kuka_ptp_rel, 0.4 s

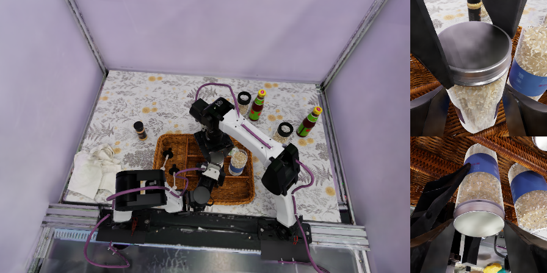R joints 48 118 115 -88 -1 20, 224 -30 160, -1 2 -100, 47 -88 -2, 58. L joints -79 109 31 73 -61 -5, 222 -30 95, 95 -31 -1, -31 -95 -1, 59. Camera -156 2 990, 49 2 -87, 6 -100 2

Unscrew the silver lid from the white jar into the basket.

R: PTP_REL {A1 -0.05, A2 -0.93, A3 2.73, A4 -1.42, A5 -0.03, A6 -0.85}
R: GRIP(17.4)
L: GRIP(18.4)
